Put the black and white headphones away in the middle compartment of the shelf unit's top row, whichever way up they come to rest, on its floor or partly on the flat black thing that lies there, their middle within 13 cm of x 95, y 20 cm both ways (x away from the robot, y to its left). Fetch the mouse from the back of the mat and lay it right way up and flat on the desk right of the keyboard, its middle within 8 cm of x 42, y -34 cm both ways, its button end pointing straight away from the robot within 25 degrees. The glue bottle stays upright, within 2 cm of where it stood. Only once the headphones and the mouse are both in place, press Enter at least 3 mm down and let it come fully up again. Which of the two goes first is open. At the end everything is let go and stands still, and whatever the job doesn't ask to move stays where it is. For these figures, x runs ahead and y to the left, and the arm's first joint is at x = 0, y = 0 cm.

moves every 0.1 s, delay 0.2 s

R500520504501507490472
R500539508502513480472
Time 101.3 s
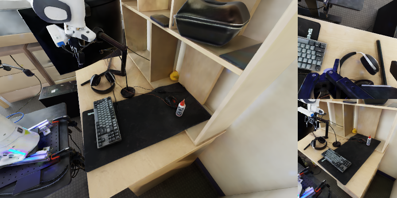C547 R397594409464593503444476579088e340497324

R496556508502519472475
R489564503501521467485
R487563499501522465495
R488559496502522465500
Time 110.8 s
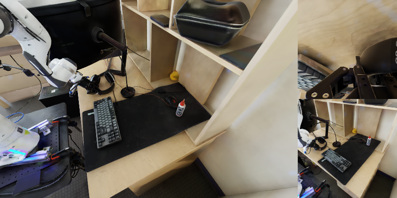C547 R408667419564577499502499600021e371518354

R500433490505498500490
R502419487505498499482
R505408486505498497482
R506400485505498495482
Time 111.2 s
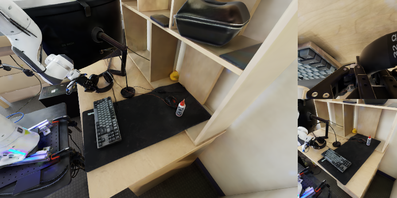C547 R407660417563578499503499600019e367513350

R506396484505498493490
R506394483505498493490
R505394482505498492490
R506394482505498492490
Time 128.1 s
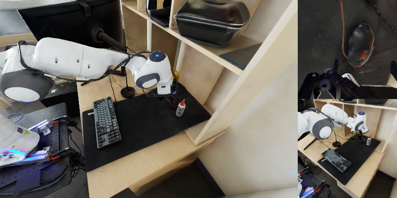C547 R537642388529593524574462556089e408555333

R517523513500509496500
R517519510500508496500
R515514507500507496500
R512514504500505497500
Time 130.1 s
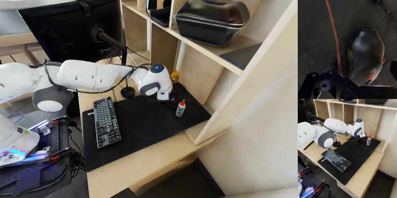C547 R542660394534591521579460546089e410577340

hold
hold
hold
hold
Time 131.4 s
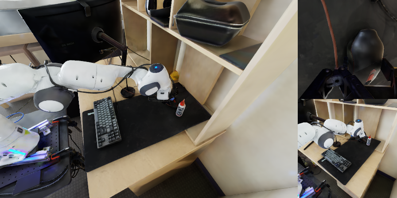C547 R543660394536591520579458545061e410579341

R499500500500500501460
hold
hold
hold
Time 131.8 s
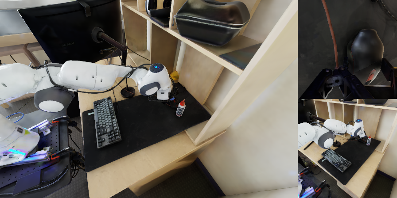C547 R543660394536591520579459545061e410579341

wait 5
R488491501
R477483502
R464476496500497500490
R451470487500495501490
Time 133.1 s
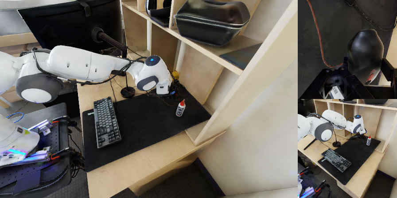C547 R545645395543587525575450544061e409563339

R371547413493464510490
R368547410493461510490
R369545410493459509490
R376541416494459507490
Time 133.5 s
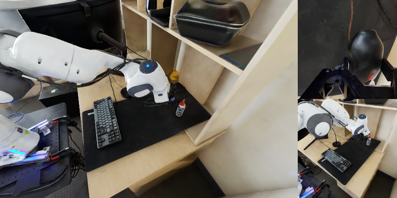C547 R534639375537587532563451561061e405543320

R394527424495461504490
R419508426497463501490
R434497425497464499490
R441493425498465498490
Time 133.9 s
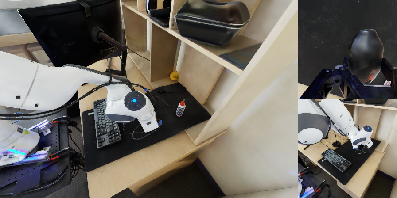C547 R507652351518590539541457580061e399533298

R444494425498465497490
R446496425498465497490
R447498424497464498490
R448499423496464498490
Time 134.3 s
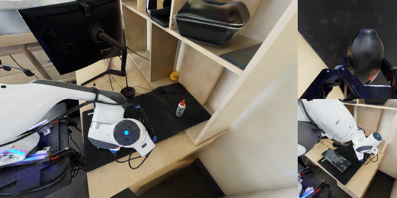C547 R489653325501590544508456589061e390530282

R452501426496466497490
R457501428496467497490
R465506438496473497490
R471512448496478498490
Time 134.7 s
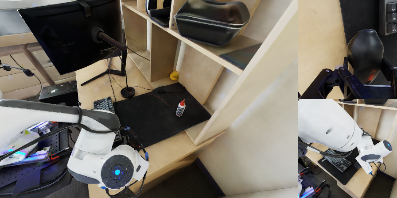C547 R475654304488589543477455586061e383529274

R480519463496485498490
R487525475497490499490
R493526484497494499490
R496524488497496499490
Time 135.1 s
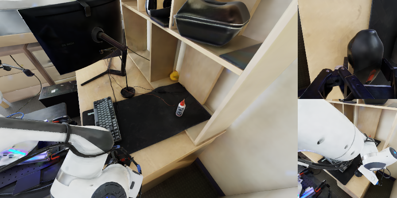C547 R467658290481590540461456581061e381530270

R501519490497496498490
R504514490496497497490
R505509491495497497490
R505506491495497497490
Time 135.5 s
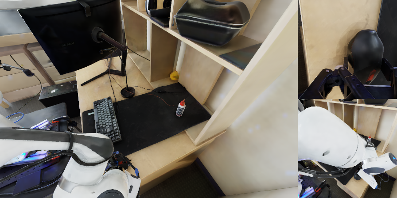C547 R464664289479589541461454580061e382533268

R505504491495497497490
R505503490495497497490
R504503490495497497490
R504504490495497497490
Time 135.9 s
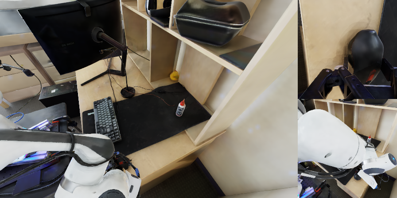C547 R464665289479589541460454579061e382533268

R502503492496498498490
R501501495497499498490
R500499496
R498499497
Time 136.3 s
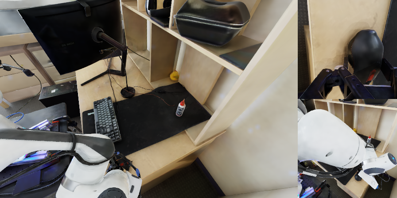C547 R465666287480590538458457580061e383534268

R497499498
R496499499
R496499501
R496499501
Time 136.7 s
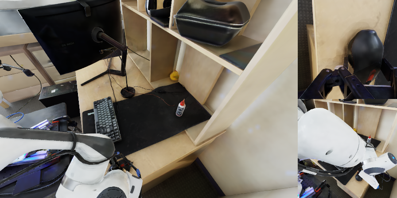C547 R466666286481591537457459580061e383533269

R496500502
R497500502
R498500502
hold
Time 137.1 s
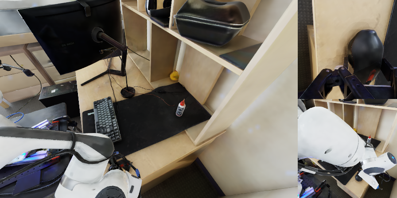C547 R465666286481591536457459581061e383533269

hold
hold
hold
R501500500501500501528
R501500500501500501528
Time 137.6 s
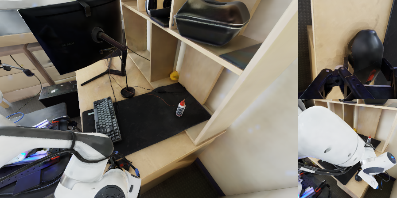C547 R465666286480591536457459581061e383532269

R501500500501500501528
R501500500501500501521
R501500501501500500511
hold
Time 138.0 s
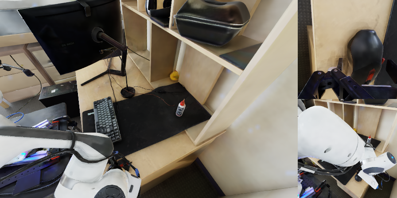C547 R465666286480591536457459581083e383532269

hold
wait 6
R502484499
R503469498
R503458497
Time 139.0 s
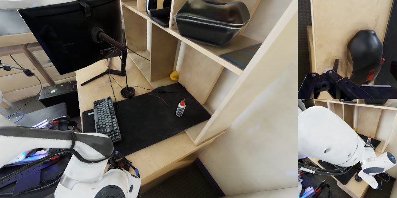C547 R465666286480591536457459580089e382532269

R501453496
R499460496
R497469498
R496481499
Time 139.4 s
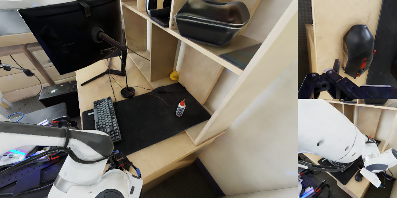C547 R467656285480591538457458580089e380529270

R495490500
R495495500
R495496500
R495496500
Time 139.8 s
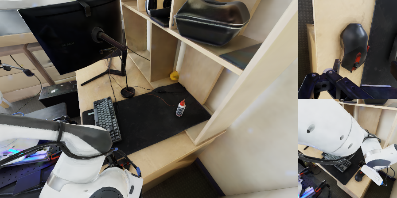C547 R467651285480591537457458580089e379526272

R495496501
R495496501
R495497501
R496498501
R497499500
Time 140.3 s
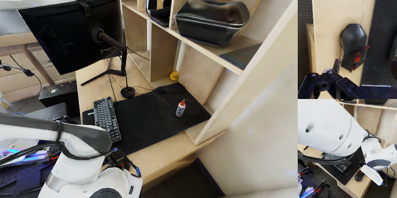C547 R467651285480591537457458580089e378526272

hold
hold
R502501500
R503501500
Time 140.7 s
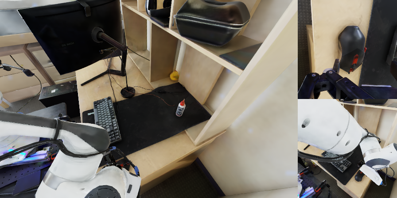C547 R465650285480591536457458580089e378525273

R503501500
R503501500
R503501500
R503501500
R502501500
R502501500
hold
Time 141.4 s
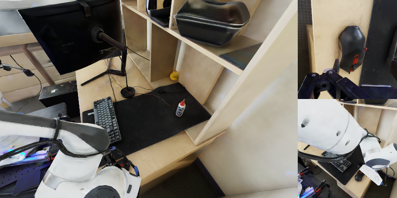C547 R465650285480591536457459580089e378524273

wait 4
R488502522493500505460
R476503544485499510460
R464504563477499514460
R456501569471498515460
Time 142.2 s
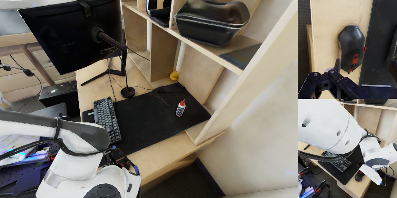C547 R465650288479591536458458580081e378524275

R452498566467498515460
R451496559466499514460
R451496552467499514460
R453496548468499514466
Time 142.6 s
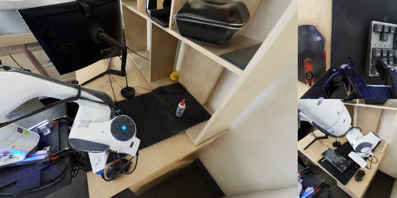C547 R454653313464592516461469587040e383520288

R461496539471499512475
R469497532474499510486
R480497518480500507500
R490498508484500505500
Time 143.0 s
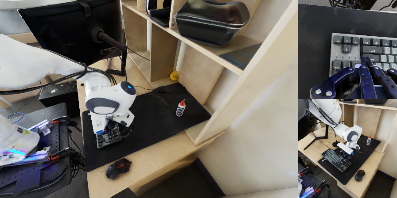C547 R440653333451587492462487592003e386518303

R499499497489501503500
R504500491492501501500
R506500489493501501500
R506500490493500500500
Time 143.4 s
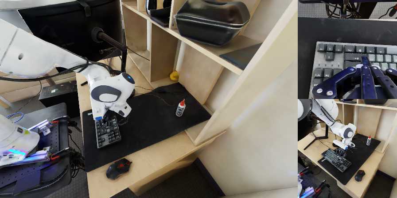C547 R435652339447583483462495592000e388518309

R505500492494500500500
R505499493494500500500
R504500495495500500500
R503500497497500500500
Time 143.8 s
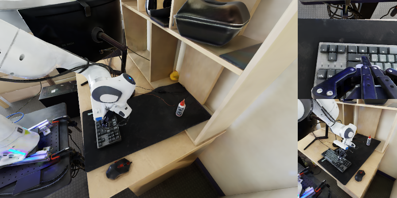C547 R435652337447583481463497593000e388519309

R502500498
hold
hold
hold
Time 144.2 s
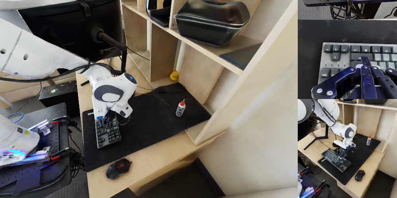C547 R436652337447582479463500593000e389519309

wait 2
R499503500
R499506500
R499509500500499500500
R500511500
R501512501
R502512502501499499500
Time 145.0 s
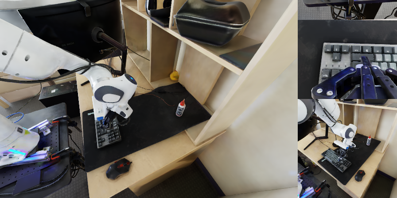C547 R436653336446581478462500593000e390520309

R503512502
R504513502
R504511502
R504512503
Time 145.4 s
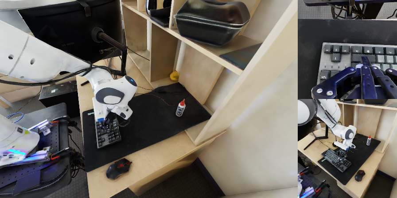C547 R435655336446581477461500592000e391521309

R504512503
R504511503
R504512503
R504512503
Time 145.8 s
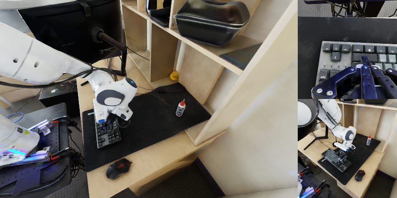C547 R435658335446581477461500592000e392523309

R504511503
R503512503
R503512503
R503511503
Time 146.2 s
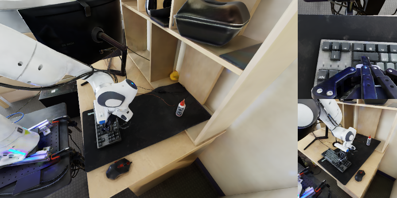C547 R435660335446581477461500592000e393524309

R503513503
R500500500500500500500
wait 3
R500493500
R500485500
R500473500
R499462501
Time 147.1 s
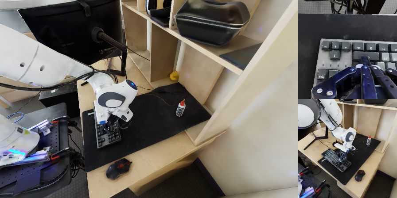C547 R435660335446581477461500592000e393524309

R498466503
R496474504
R494484505
R492492504503500501500
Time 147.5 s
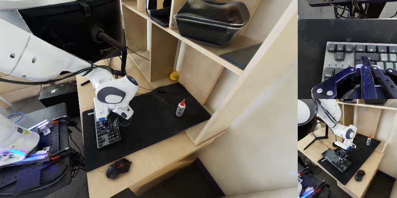C547 R437654334446581475461503592000e391521310

R491495505503500502500
R491495505503500502500
R493495503503500501500
R495496502
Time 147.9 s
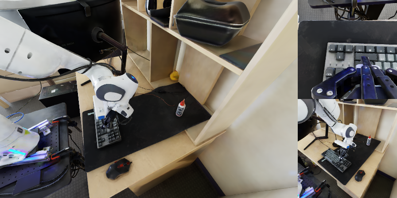C547 R437652335447581475461503592000e390520310

R496496500
R498498499
hold
hold
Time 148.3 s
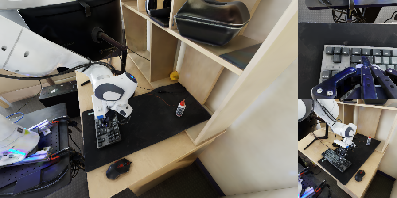C547 R435650336445580476461500592000e389519311

R502502500
R502503501
R502503501
R502503502
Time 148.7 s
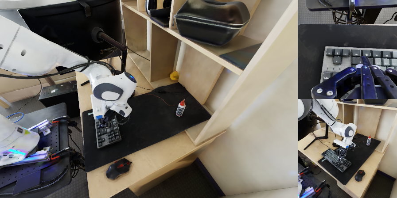C547 R435650335445580477461500592000e388518311

R501502501
R501501501
hold
hold
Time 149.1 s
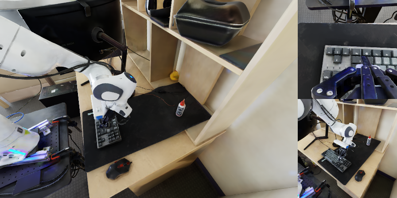C547 R435650335446581477461500592000e388518310

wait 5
R501481500500500500540
R501461500500500500540
R501447500500500500540
R500437498499499500540
R499445497498499500540
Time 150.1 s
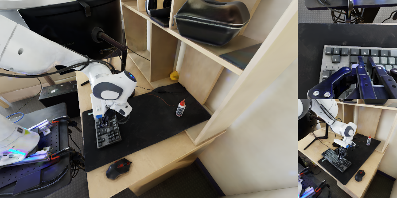C547 R435647336446581478461499592018e386517311

R498457496498499500540
R497474496499500501540
R497485496499500502537
R497492496499500502528
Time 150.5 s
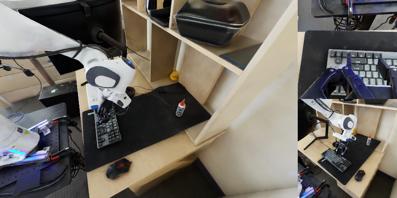C547 R436633336447582477461500592056e380512313

R497493497499500502519
R497494497499500502509
R497494497
R499494497
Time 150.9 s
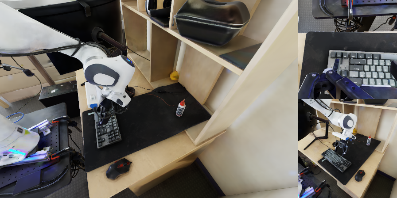C547 R436632336447582477461500592089e379511313

R500495498
R501496499
R501497499
hold
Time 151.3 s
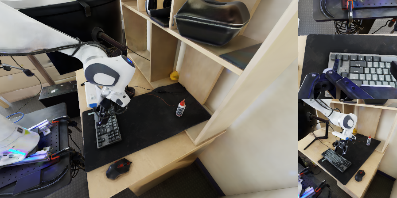C547 R435631336446581477461500592089e379511313

hold
hold
hold
hold
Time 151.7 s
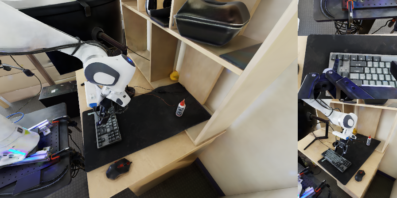C547 R435630335446581477461500592089e378511313

hold
hold
hold
hold
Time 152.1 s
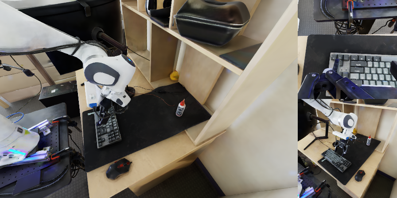C547 R435630335446581477461500592089e378511313

hold
hold
hold
hold
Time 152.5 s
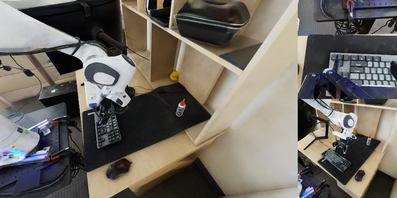C547 R435630335446581477461500592089e378511313

hold
hold
hold
hold
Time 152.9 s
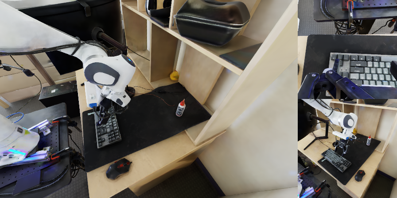C547 R435630335446581477461500592089e378511313

done
